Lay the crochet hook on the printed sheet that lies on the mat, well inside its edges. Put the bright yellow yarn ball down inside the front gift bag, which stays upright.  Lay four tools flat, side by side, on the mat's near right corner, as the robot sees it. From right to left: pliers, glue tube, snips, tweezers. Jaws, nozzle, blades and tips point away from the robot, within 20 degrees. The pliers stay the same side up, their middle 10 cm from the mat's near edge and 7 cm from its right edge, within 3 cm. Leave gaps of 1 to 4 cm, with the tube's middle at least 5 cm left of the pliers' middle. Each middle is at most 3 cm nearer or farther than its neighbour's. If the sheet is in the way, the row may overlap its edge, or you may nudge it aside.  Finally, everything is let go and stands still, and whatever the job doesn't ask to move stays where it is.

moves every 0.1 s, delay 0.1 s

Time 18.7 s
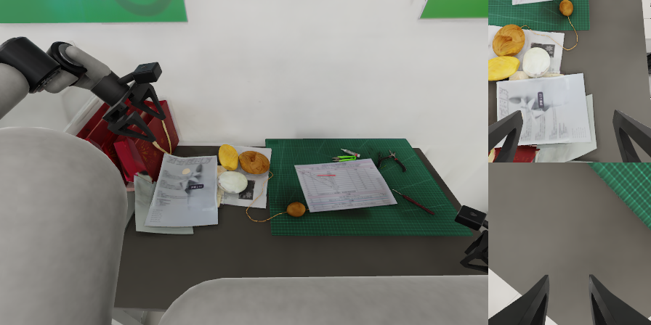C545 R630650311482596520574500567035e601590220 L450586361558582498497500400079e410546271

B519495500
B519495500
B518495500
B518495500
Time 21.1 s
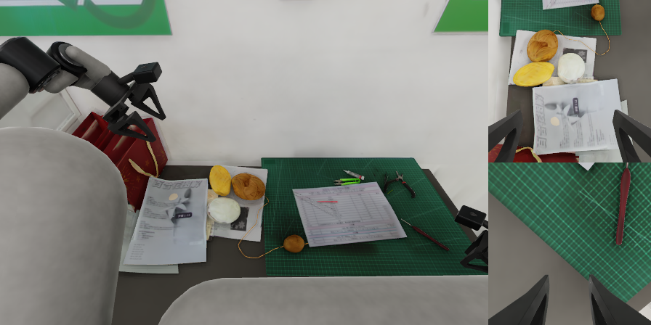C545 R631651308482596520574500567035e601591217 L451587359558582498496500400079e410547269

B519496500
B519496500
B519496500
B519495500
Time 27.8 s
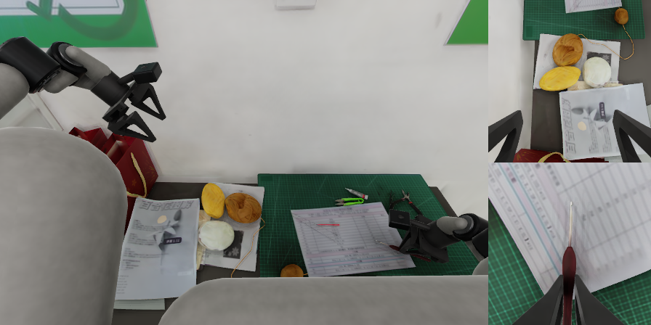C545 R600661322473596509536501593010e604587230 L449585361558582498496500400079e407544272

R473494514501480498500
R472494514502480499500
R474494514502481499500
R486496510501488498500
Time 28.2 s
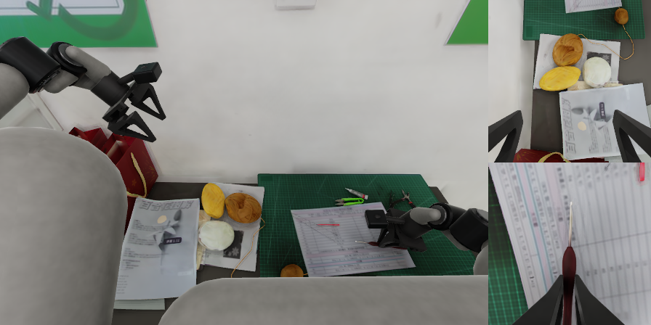C545 R587660325471596502509501600010e607584237 L449585361558582498496500400079e407544272

R491501510501491498500
R491507509501490498500
R486508508501490499500
R493503509502494499500
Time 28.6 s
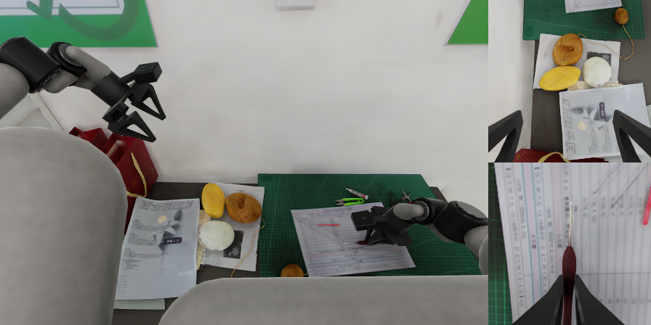C545 R580662327472596497494501600010e607584243 L449585361558582498496500400079e407544272

R499504507502497499500
R502508504
R500510502
R499508502
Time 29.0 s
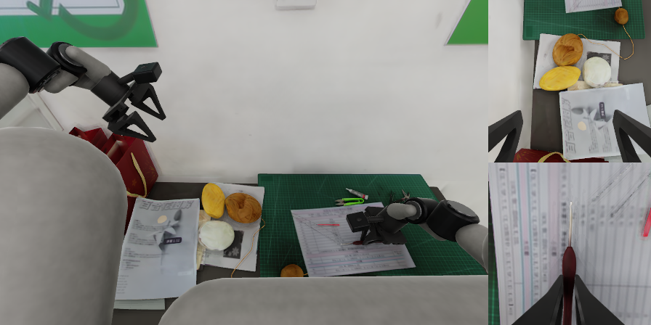C545 R579664328472596496490501599010e606585245 L449585361558582498496500400079e407544272

R500506505
R501506505
R501507505502499500500
R501505504
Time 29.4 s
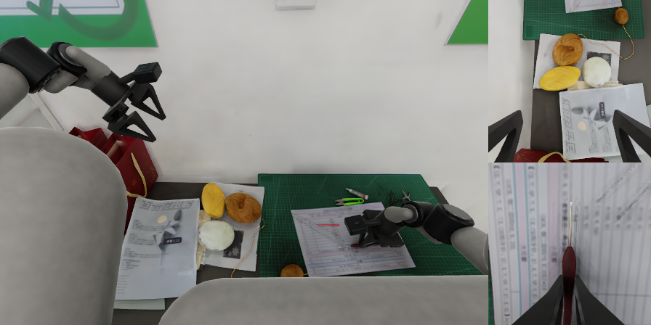C545 R579667328472596496490502599010e605586245 L449585361558582498496500400079e407544272

R501502504502499499514
R501501503502499499514
R501500503501500499510
R501500503
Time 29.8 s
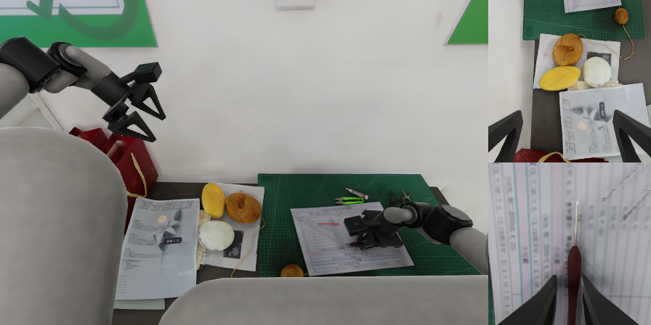C545 R579668328472596496489501599021e605586246 L449585361558582498496500400079e407544272

R501500503
R500500502
hold
hold
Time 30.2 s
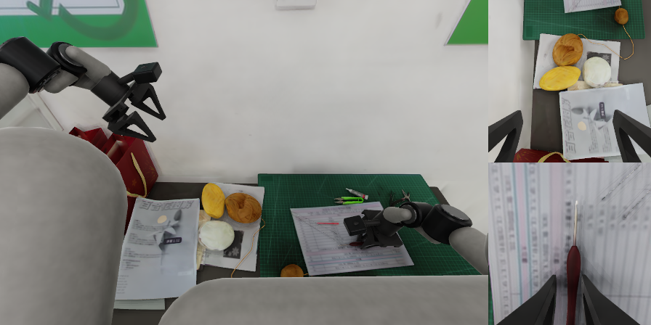C545 R579668329473596496489501599022e605586246 L449585361558582498496500400079e407544272

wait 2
R501486501
R502471501501501501500
R507470505502509502500
R513481506501516502500
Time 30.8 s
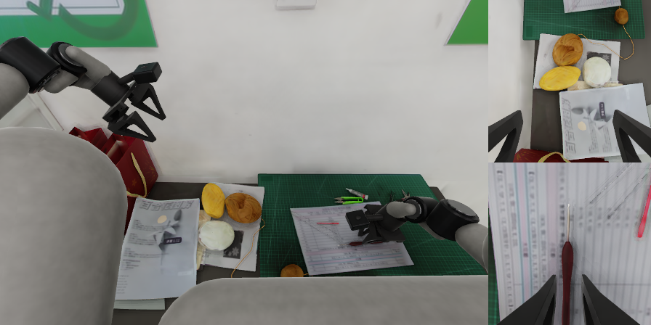C545 R580661332472596501492497600022e606585244 L449585361558582498496500400079e407544272

R512495503500519503500
R510501503501518504500
R510500508503518504500
R512498510503519504500
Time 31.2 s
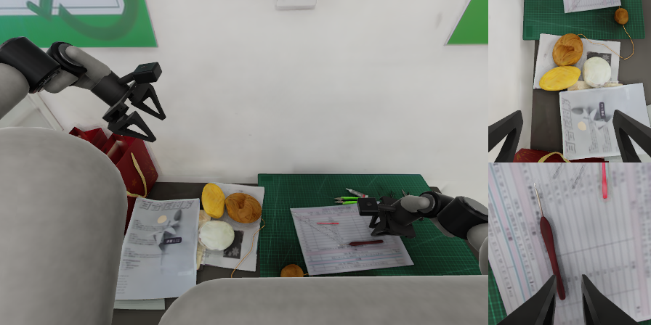C545 R586658335472595510517495598022e605586241 L449585361558582498496500400079e407544272

R512499510503520504505
R512500509503520504505
R512500509503519504500
R512500510503519504500
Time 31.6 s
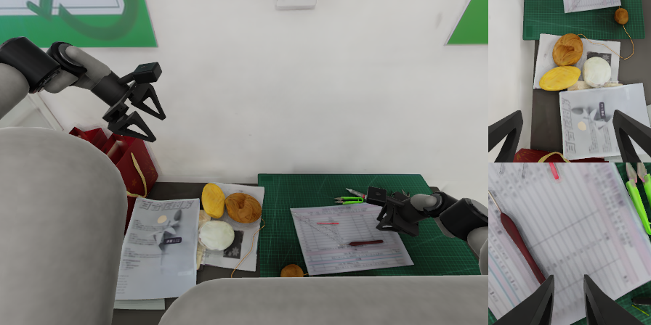C545 R592657339473594523543491590026e601591239 L449585361558582498496500400079e407544272

R513500510503520504500
R513499511503520504500
R513497512503519504500e491508505
R514497513503519504500e490508507
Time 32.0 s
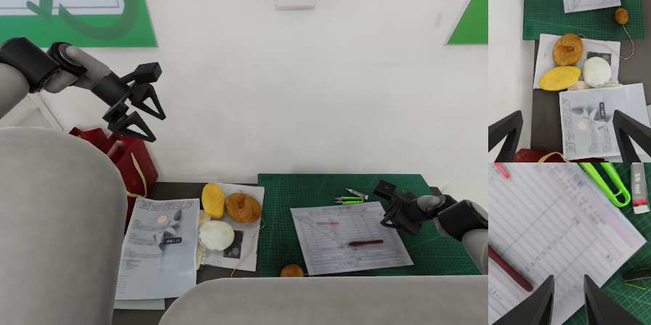C545 R598658343477592533566489574026e596596240 L449585361558582498496500400079e407544272

R515497512504519503500
R514498512504519504500
R514499512503519504505
R515498512503520504505
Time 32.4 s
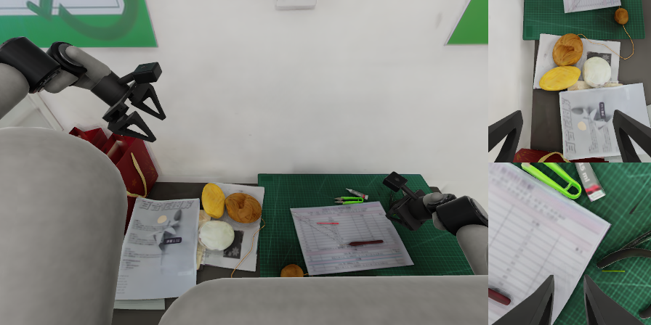C545 R605658348485589543584489553027e591600243 L449585361558582498496500400079e407544272

R514496513504520503500
R514497513504519503500
R514499512504519504500
R515498512504520504500
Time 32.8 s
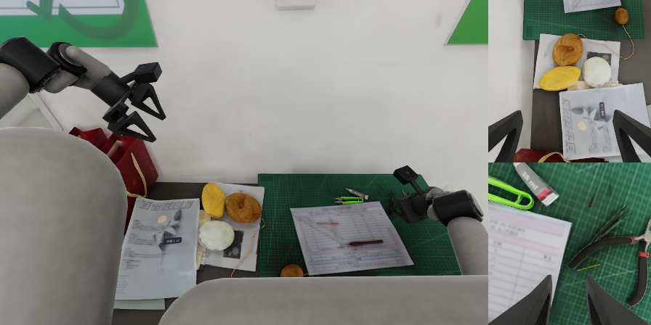C545 R611657352495587550595490528030e584603248 L449585361558582498496500400079e407544272

R514498512504520504500
R513498513504519504500
R513498512504519503505
R513498512504519503505
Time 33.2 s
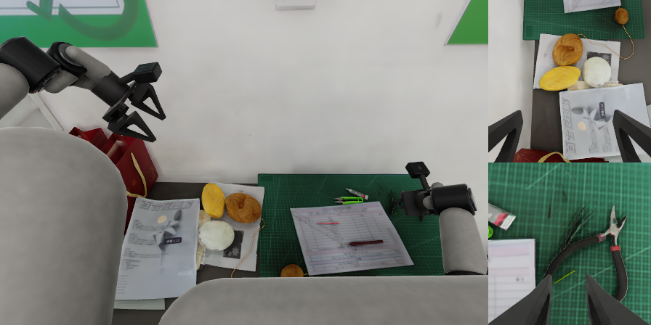C545 R618657357507584554600492500031e576606256 L449585361558582498496500400079e407544272

R506498508502511503500
R506498507502510503500
R510499506502512502500
R509499508502512502500
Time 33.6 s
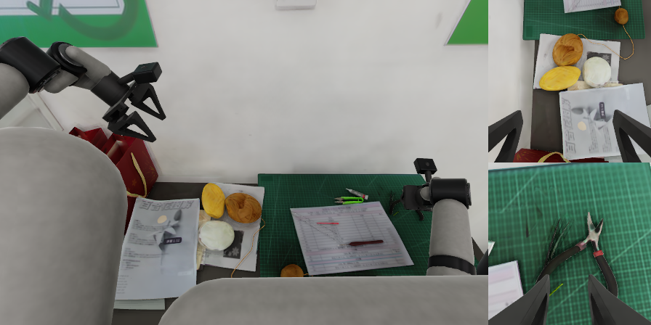C545 R623656360515582555598495481034e570606263 L449585361558582498496500400079e407544272

R502499506502506502500
R504498504502505502500
R507499503501507501500
R506500504501508502500
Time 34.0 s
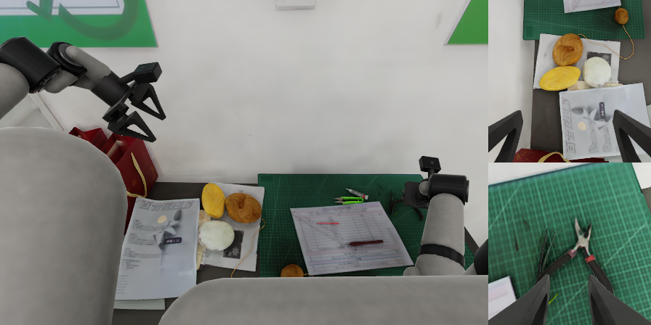C545 R625656361520582554595497470034e566605269 L449585361558582498496500400079e407544272

R504497507502508502500
R506498506503508501500
R502499505502504501500
R499500503
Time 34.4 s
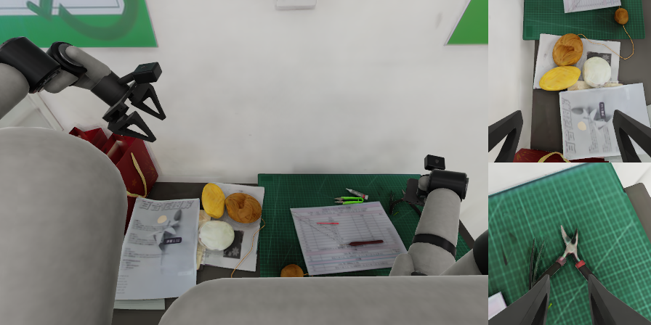C545 R628656363525581553592497460034e564603274 L449585361558582498496500400079e407544272

hold
hold
hold
hold
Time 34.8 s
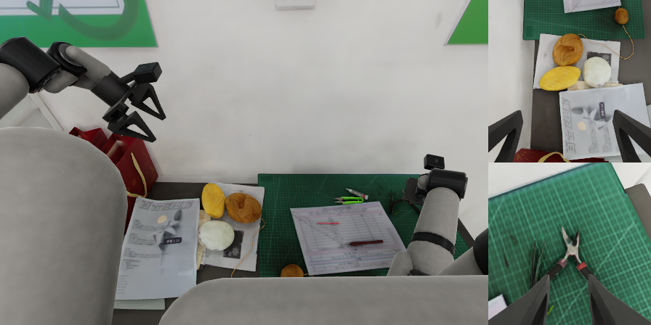C545 R628656363525581553592498460034e563603274 L449585361558582498496500400079e407544272

hold
hold
hold
R503507504
R506514508
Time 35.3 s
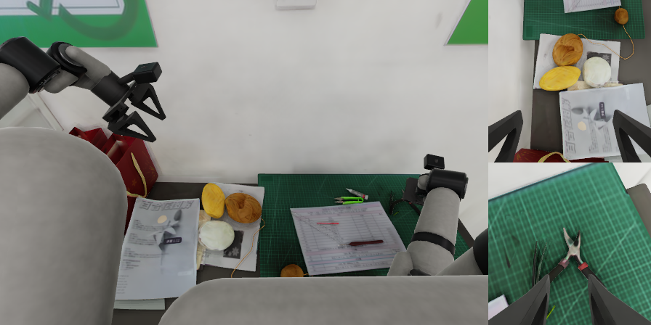C545 R627657364524581553592499460034e563602275 L449585361558582498496500400079e407544272

R508516511500501500500
R510513512
R510511513
R510511512
